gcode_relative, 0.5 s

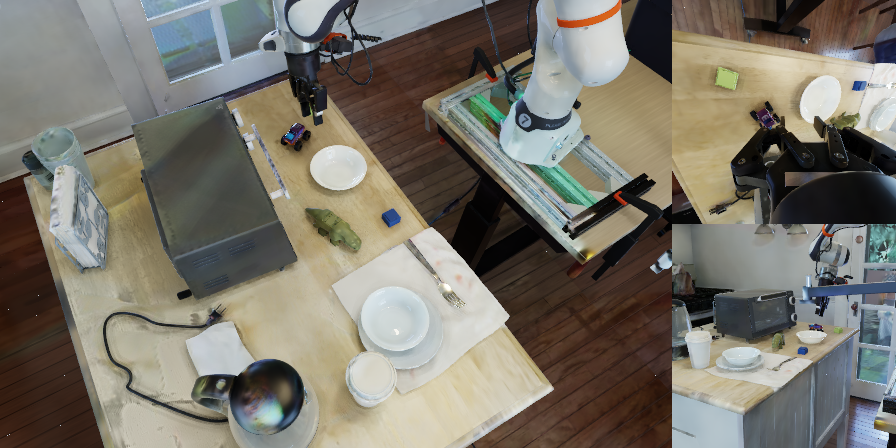R 472 -286 111, 8 34 -94, -1 94 34, 55. Camera 898 475 1015, -29 -45 -85, -84 54 1

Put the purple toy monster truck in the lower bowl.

G91 G1 X18.5 Y-13.7 Z-6.2 A-10.2 B1.3 C9.8 S54.7
